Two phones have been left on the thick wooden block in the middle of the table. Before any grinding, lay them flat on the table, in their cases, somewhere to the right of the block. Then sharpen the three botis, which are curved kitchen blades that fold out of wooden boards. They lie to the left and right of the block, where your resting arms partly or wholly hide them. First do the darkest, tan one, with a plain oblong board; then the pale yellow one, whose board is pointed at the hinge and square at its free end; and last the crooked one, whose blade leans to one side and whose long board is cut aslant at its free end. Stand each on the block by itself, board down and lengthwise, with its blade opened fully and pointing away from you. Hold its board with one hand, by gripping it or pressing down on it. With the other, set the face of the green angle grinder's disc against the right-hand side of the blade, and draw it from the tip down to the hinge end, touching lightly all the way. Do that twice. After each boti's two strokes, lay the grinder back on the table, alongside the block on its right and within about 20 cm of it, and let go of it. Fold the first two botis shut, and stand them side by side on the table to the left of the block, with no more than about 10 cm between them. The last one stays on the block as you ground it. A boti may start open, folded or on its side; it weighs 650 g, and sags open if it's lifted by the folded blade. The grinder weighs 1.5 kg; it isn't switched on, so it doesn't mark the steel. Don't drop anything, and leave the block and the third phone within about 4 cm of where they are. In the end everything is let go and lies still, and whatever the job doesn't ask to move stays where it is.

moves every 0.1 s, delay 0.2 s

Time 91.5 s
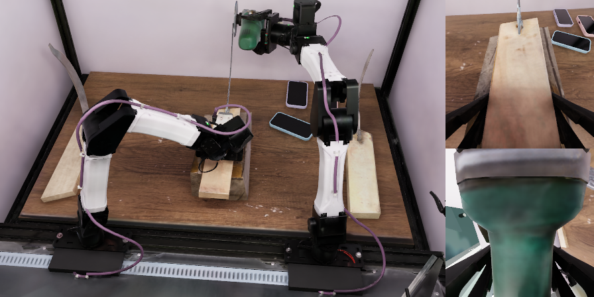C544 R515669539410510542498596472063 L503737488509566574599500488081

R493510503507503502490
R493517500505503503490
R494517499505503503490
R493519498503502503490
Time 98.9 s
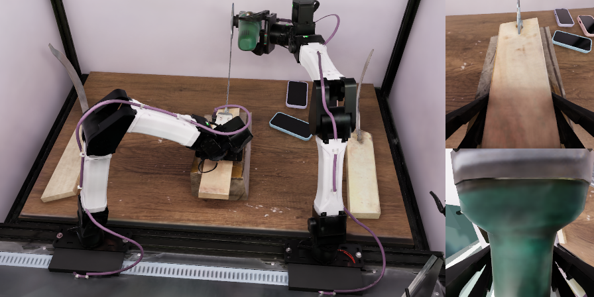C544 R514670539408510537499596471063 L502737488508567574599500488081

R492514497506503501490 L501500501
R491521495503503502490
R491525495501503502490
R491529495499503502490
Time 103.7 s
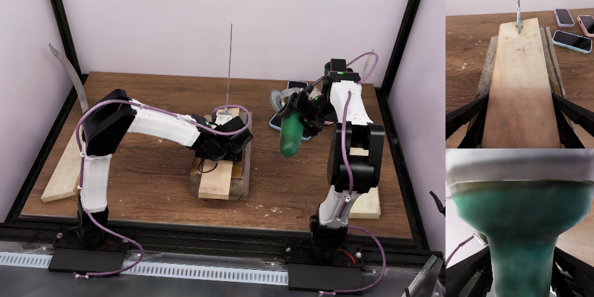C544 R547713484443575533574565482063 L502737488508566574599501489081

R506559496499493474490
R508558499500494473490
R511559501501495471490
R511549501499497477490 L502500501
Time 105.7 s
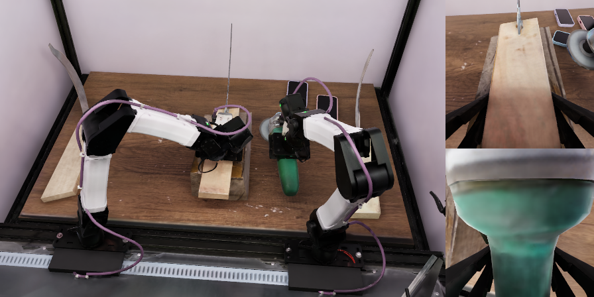C544 R547740483488589544599511506063 L502737488508566574599501489081

R516527498494505488490 L502500501
R515523498495505489490
R513515499497504492490 L502500501
R510506501499503494490 L502500501
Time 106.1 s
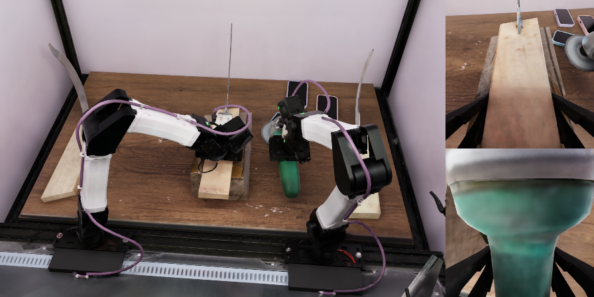C544 R549744482493591541600506505063 L502737488508566574599501489081

R507499504501503496490 L502500501
R504497504502502497490 L502500501
R503497503 L502500501
R501498502 L502500501
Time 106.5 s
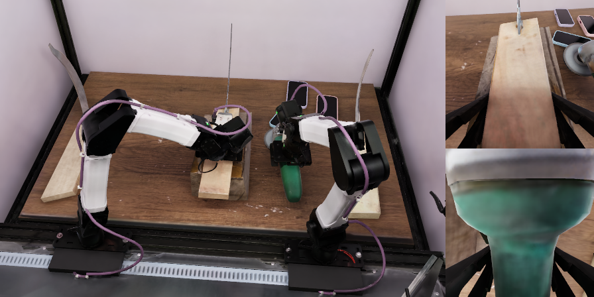C544 R551748482498592539600501503063 L502737488508566574599501489081

R500498501 L502500501
R499498501 L502500501
L502500501
L502500501
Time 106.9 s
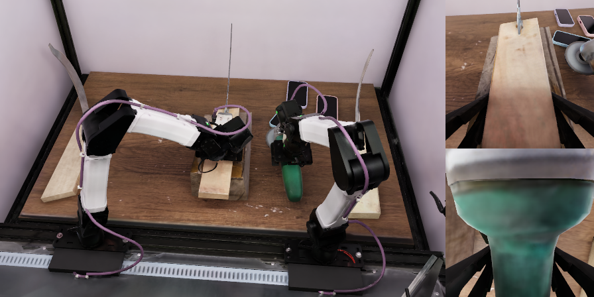C544 R552747482500592540600499502063 L502737488508566574599501489081

L502500501
R499498501 L502500501
R500498501 L502500501
R500498501 L502500501
R500498501 L502500501
R499498501 L502500501
R499500501
R499503501
R500509501
R500515501
R500520501 L502500501
R500525499
R501530496 L502500501
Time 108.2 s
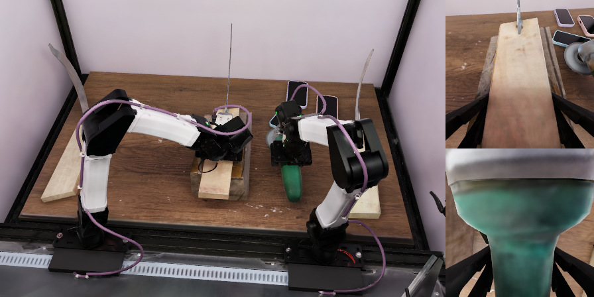C544 R552749483500592540600499502063 L502737488508566574599501489081

R502533492
R502529491 L502500501
R502523492 L502500501
R502515494
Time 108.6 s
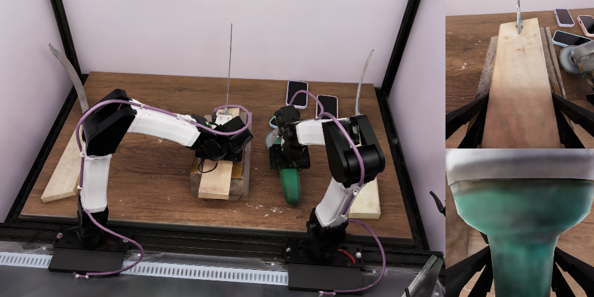C544 R551754484500592540600499502063 L502737488508566574599501489081

R502511495 L502500501
R504519482494500500526 L502500501
R507529467487499498526 L502500501
R508532462484499497525
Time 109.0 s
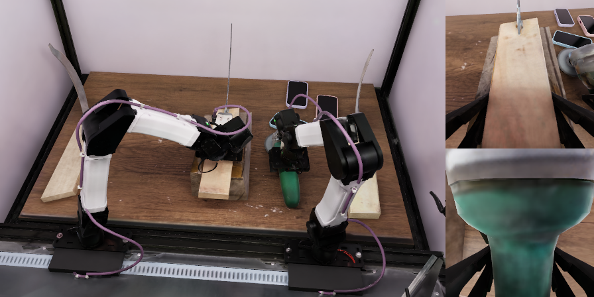C544 R551756484500591541600499502063 L502737488508566574599501489081

R513543434470498495500 L502494501
R515549426466498494500 L502494501
R515549426466498494500 L502494501
R514547430468498495500 L502494501
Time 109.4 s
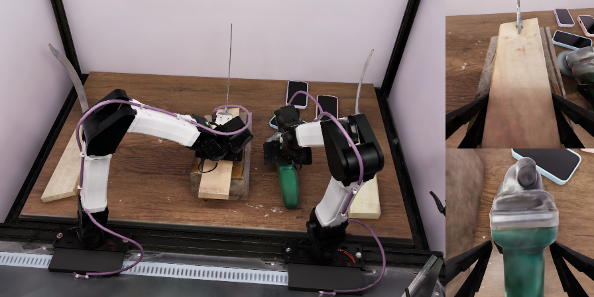C544 R550752490498586550600501501087 L502737488508566574599501489081

R514545432469498495500 L502494501
R513545433469498495500 L502494501
R512543435470498495500 L502494501
R512541439472498495500 L502494501
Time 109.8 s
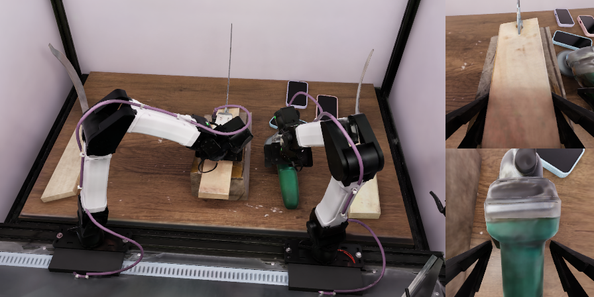C544 R551754488499588547600500501087 L502737488508566574599501489081

R516538430468499494500 L502489501
R514513443474499494500 L502474501
R510488459481500495500 L502460501
R506470478489500497500 L502461501
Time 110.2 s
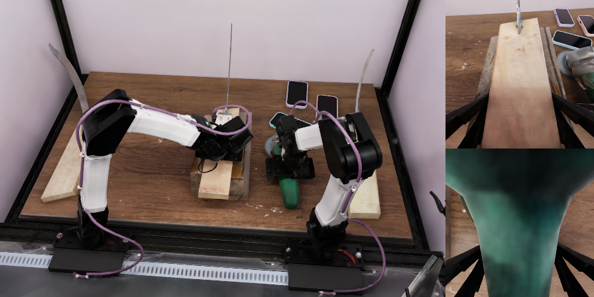C544 R552761477500595532600499503087 L502737488508567574599501488081

R503459492495500498500 L503464501502500497490
R502463499 L504467501505499495490
R501465504502500499500 L504468502506499495490
R501468507504500499500 L505467502506499495490
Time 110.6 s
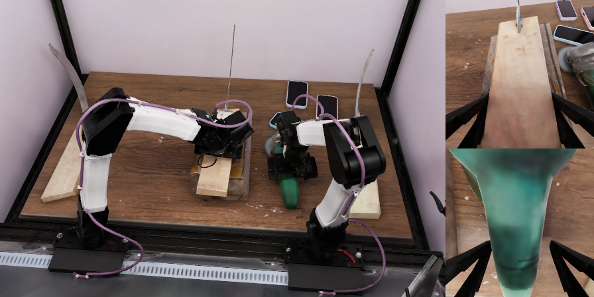C544 R553755475501596527600498503087 L502735488507571570599504487081

R502474505504501499500 L505467503507499495490
R500469512508501500500 L505468503507499494490
R500467516510501500500 L505469505507498493490
R501460513510502500500 L506471506507498493490
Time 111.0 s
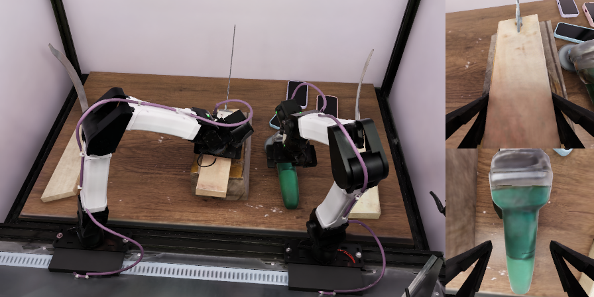C544 R551747479499594533600500503087 L501735487506572569599505486081

R502453510510503501500 L508473507508498492490
R518459505510505501500 L511476508508498491490
R535470499509507502500 L512479509508498491490
R549489496506507501500 L512482509508498492490
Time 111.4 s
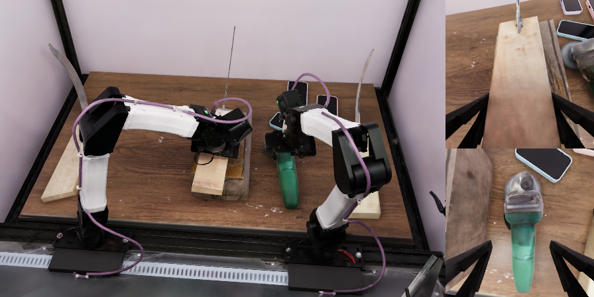C544 R550738485496590544600503503087 L499733486504573568599508486081

R552504494505505501500 L511486508507498493490
R546517493503502501500 L509490507506498494490
R528516493 L506493507505498496490
R526511497503497501500 L503495506504499497490
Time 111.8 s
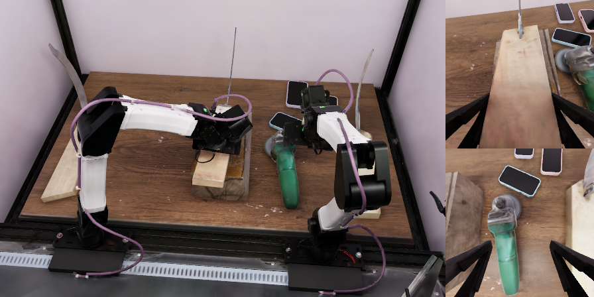C544 R564732486499584554599506491087 L501730487507571570599504486081

R528508500505497501500 L501497504502499498490
R539512499506499502500 L500499502
R528510497504499501500 L498501501
R525510499505497502500 L498502500
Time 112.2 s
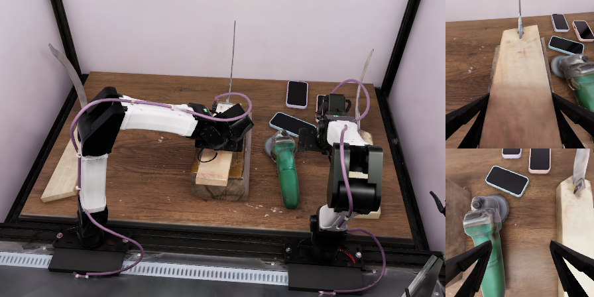C544 R575737486499582557599509489087 L503728488509568573599501487081

R525511501505497503500 L498502500
R535516500505499504500 L499502499
R526514498503499503500 L499502499
R523512500504497503500 L499502499
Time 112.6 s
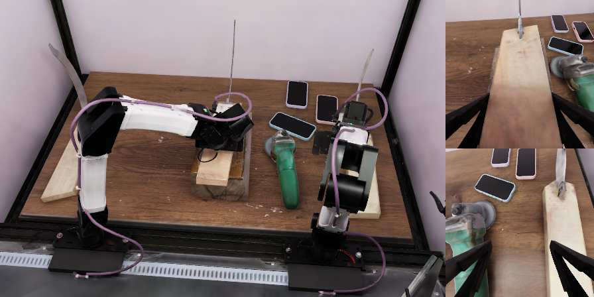C544 R586739487500578563598512486087 L503728488509567573599501487081

R525511502506497503500 L499502499
R532513501506499503500 L499502499
R525513499504499503500 L499502499
R517509500504497503500 L499502499
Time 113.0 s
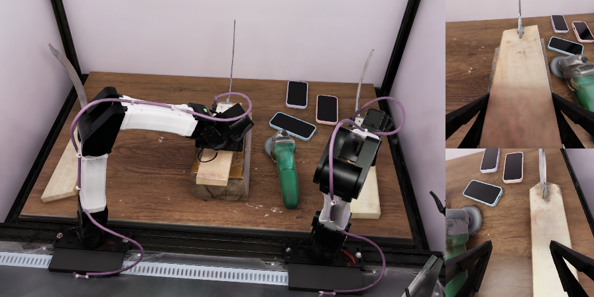C544 R597743488500574567598515484087 L503728488509567573599501487081

R513506500505497503500 L499502499
R514507499504498503500 L499502499
R513506499503498503500 L499502499
R509506499502498502500 L499502499
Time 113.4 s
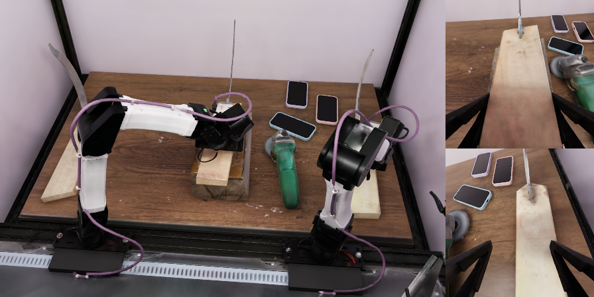C544 R605746489500571570597517483087 L503728488509567573599501487081

R507504499502498502500 L499502499
R507502499502498502500 L499502499
R507502499502498502500 L499501499
R507502499501498503500
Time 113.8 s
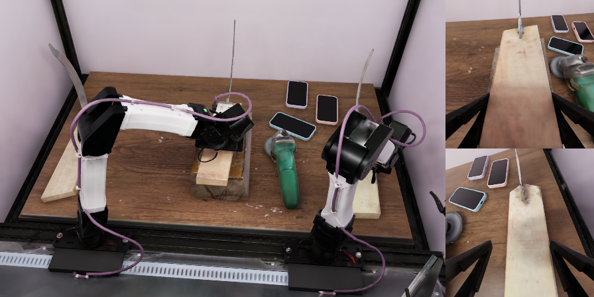C544 R609748489500569572597518482087 L503728488509567573599501487081

R506501499501498503500 L499501499
R504499500
R503496501
R502494502
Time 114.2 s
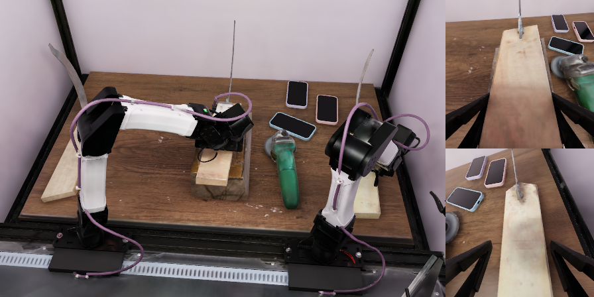C544 R611750489499569573596520482087 L503728488509568573599501487081

R502494501
R502494501
R501496500
hold
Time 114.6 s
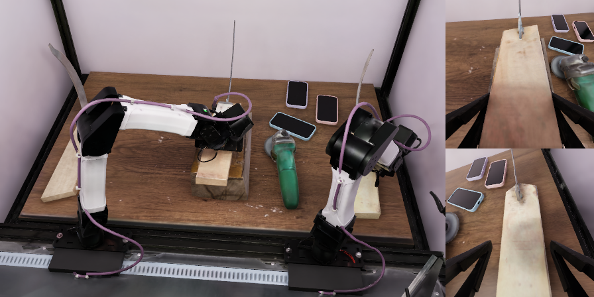C544 R611749489498568574596520483087 L502728488509568573599501487081

R497502497
R497503497
R499502499
hold
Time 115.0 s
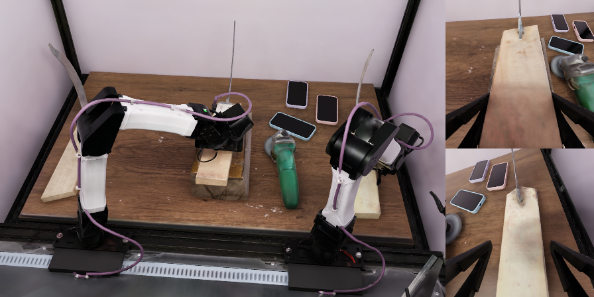C544 R612748489497567574597521485087 L502728488509568573599501487081

hold
hold
hold
R501501500 L493502502
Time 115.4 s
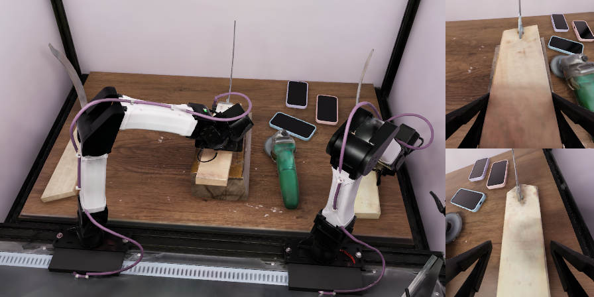C544 R611749489496568573596522484087 L503728488509568573599501487081

R501503500 L486504504501499501490
R501507500 L472504508500499500490
R501510499501501501500 L463504513
R501510499 L466502514
R500511498501501501500 L467499515502500496490
R498512497501500502500 L471499515502501495490
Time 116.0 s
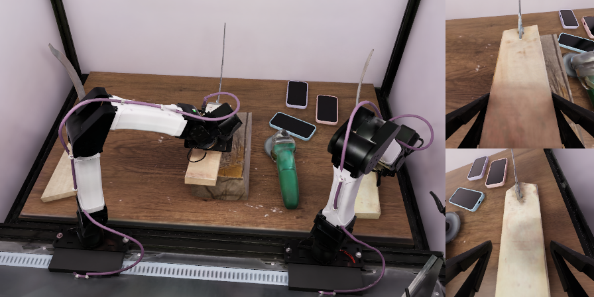C544 R612750489496568573596522484087 L492729490506569572599503489081

R496515496 L474501514501502495490
R495514495500500503500 L471502515501502495490
R494513495 L471501517501503495490
R494511495 L474502516502504495490
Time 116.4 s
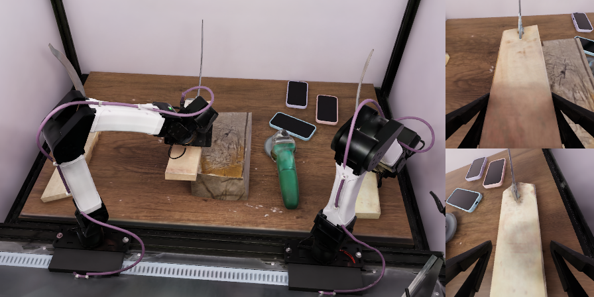C544 R613752490496567574596523484087 L479729493505569572600501492081

R494510494 L478501522502504494490
R494510494 L483501529503505494490
R493509493 L490501531503506493490
R490509494 L497511532504506493490
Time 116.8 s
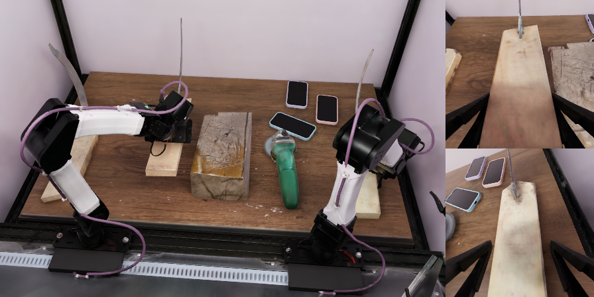C544 R613753490496567574596523485087 L464729498503569572600501495081

R487509495 L503520532504506493490
R485507496 L513531525504507493490
R487503500 L519540520503506493490
R489501500 L521538513503506493490
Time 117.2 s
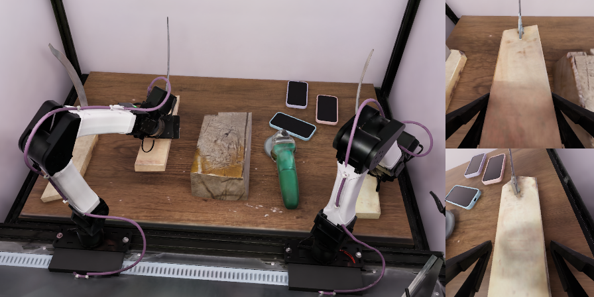C544 R612755489495568574596524484087 L456733505502569572600500497081

R492499500 L521539510503505493490
R494499499 L521537511505504492490
R494499499 L522525513506504491490
R494502499500501495500 L520524512506503491490
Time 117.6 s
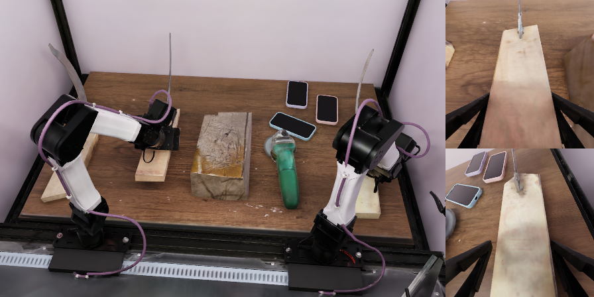C544 R610755489494567574596525484087 L455747505502572570600502496081

R494505499499501490500 L519521511506503491490
R496508499498501486500 L520520512507503491490
R497510499497500485500 L518521510505503492490
R500513498497500485500 L516516508504503493490
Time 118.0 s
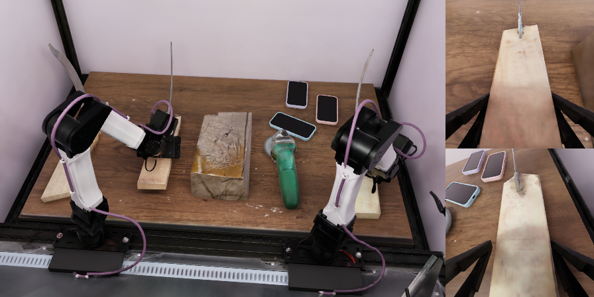C544 R610756489499568574597519484088 L456755506502571570600501496081

R503516497496500485500 L514516504502503494490
R503513496497500489500 L507516499500502497490
R503511496497500493500 L500517496498500501490
R503507497498500496500 L500517496497500501490
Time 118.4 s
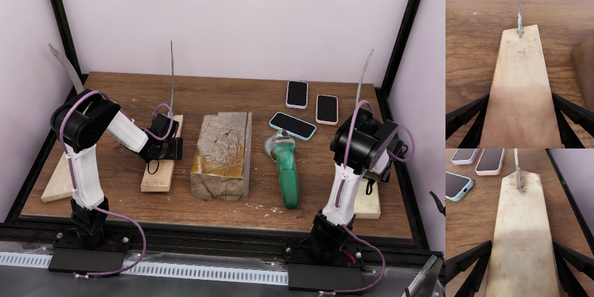C544 R610758489508568573598506484088 L457758508504568573600499496081

R502505498498500497500 L501517496497500501490
R502505498498500497500 L500525489493502502514
R502505498498500497500 L499534482489503503508
R501505498 L498536475485505503508
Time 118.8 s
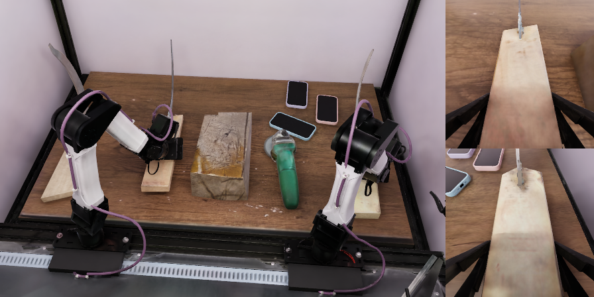C544 R610759489509568572599503484088 L457758508504568574600499496081

R500503498 L497542465479507504500
R500502498 L497530465478507505500
L499515466479507504500
L500500473482506503500
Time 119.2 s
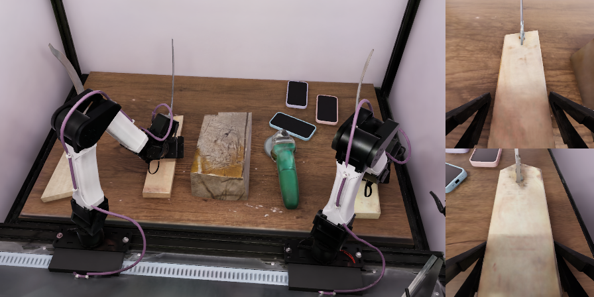C544 R610760488511569571599501484088 L457757509503567575600499497087

L501492480485505503500
L502507480485505504500
L501514482486504504500
L499517485487503505500
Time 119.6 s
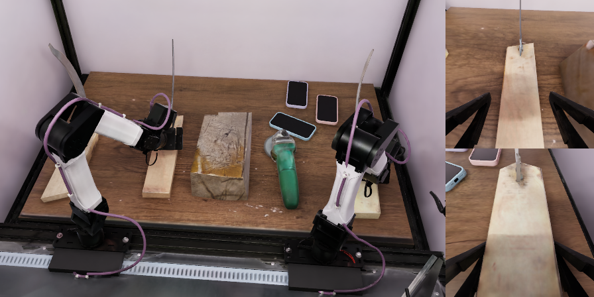C544 R610760488511569571599501484088 L457745509505565576600497496087

L499511491490502504500
L502503496494501503500
L502509500493502503500
L501519502490502504500
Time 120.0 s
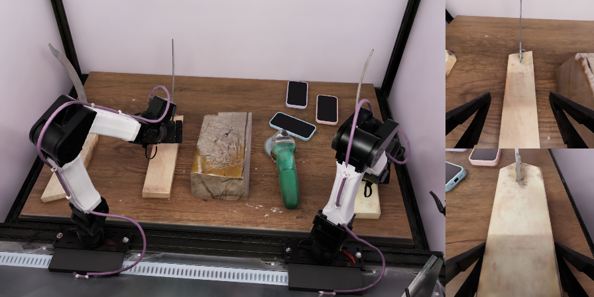C544 R610761488511569571599501484088 L457739510504563577600496497087

L501523512488504505500
L501524522487504505500
L503529523486505506500
L506531524486507505500
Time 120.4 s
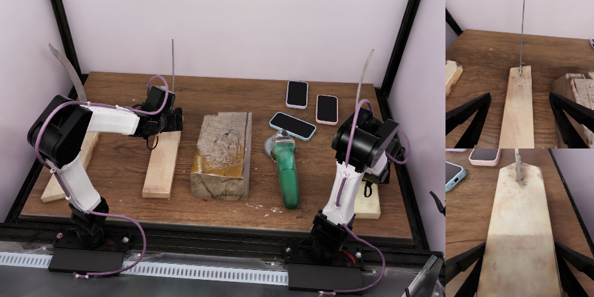C544 R610761488511569571599501484088 L457730516503558582600494501087

L509533524485509505500
L511532526485509504500
L511531529485509503500
L513532530485510503500
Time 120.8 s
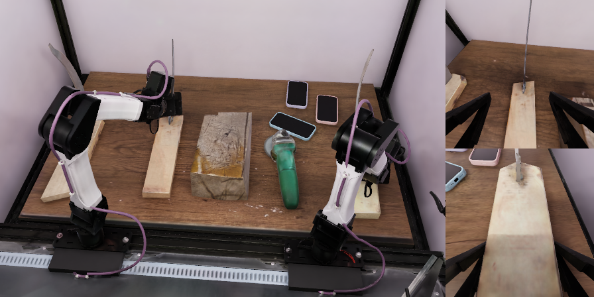C544 R610761488511569571599501484088 L455725528499555584600496504087

L513534529484510503500
L513536530484510503500
L513538530483510503500
L514539529483510502500
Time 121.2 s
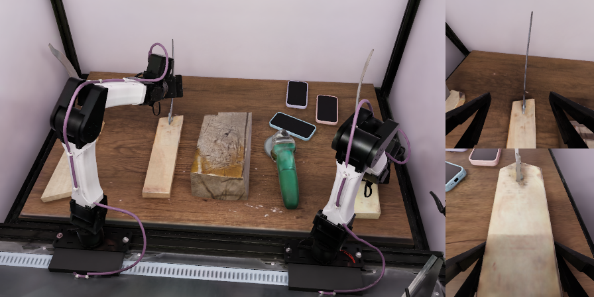C544 R610761488511569571599501484088 L455719542498552585600497504087

L514540530483510502500
L514541531483510502500
L514543531484510502500
L514544532484510502500
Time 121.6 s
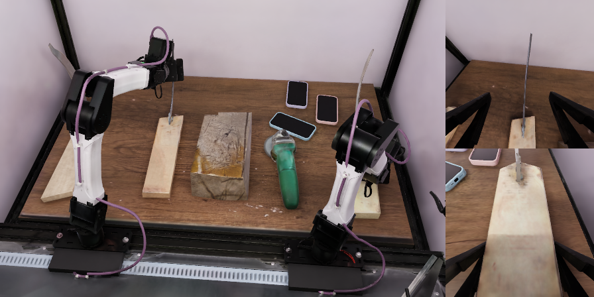C544 R610761488511569571599501484088 L455713555497550586600497505087

L515546532483510502500
L515547530483510502500
L515552519482510501500
L515556514482510501500
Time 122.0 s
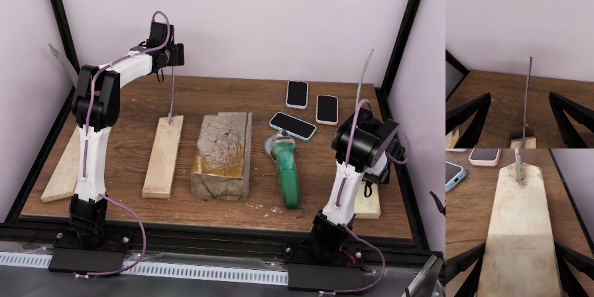C544 R610761488511569571599501484088 L455707569497548588600498505087

L515559511481510501500
L516557513482510501500
L515558511482510501500
L514560508482510501500
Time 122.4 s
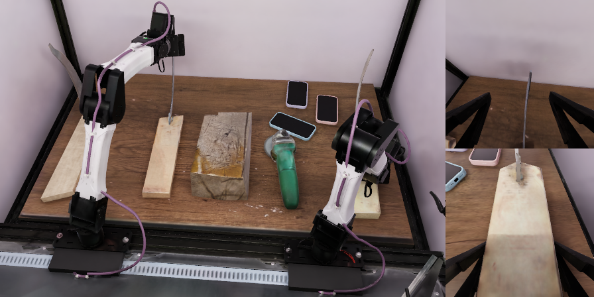C544 R610761488511569571599501484088 L455704576497547588600498505087

L515561505482510501500
L515561505482509501500
L516562504483509500500
L515561505483509500500
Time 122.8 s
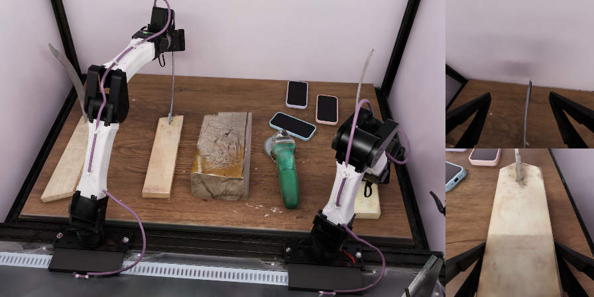C544 R610761488511569571599501484088 L455702580497547588600499504087

L514563504483509500500
L514562503483509500500
L514563500483509500500
L515564498482510500500
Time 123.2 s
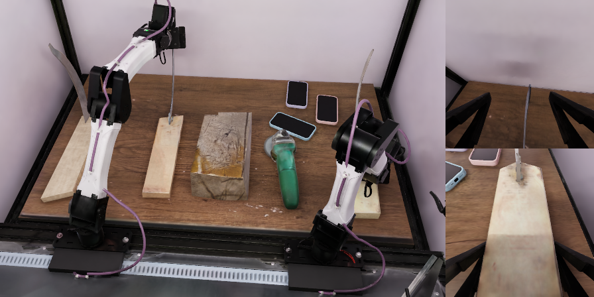C544 R610761488511569571599501484088 L455701582496547588600499504087

L516563497483510500500
L516563498483510500500
L516564498483509500500
L514560498484509500500
